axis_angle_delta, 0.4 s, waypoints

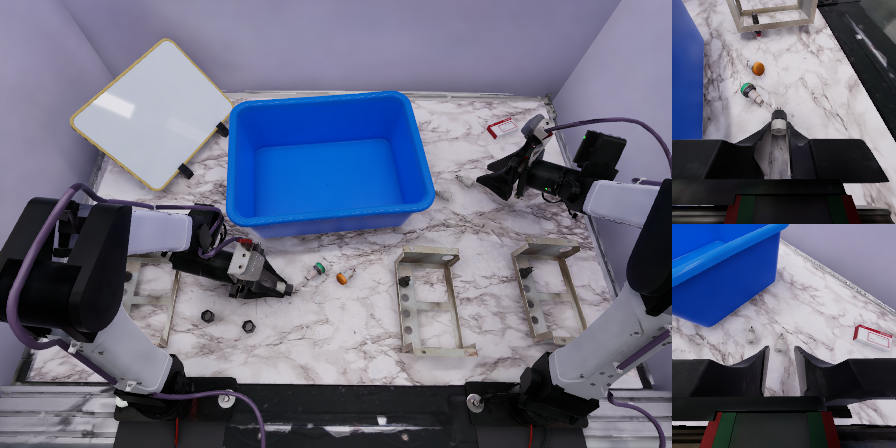R 447 -297 73, 61 73 -31, 77 -64 1, 42. L 200 140 21, -16 -94 -32, -99 17 0, 23. Camera -24 32 715, 47 0 -89, 1 -100 1

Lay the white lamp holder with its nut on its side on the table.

right position: -0.3 0.0 -0.6; rotation: 0.29 0.91 -0.31 1.7
left position: -0.3 -0.2 0.0; rotation: -0.82 0.52 0.24 2.9; gripper: 1.2
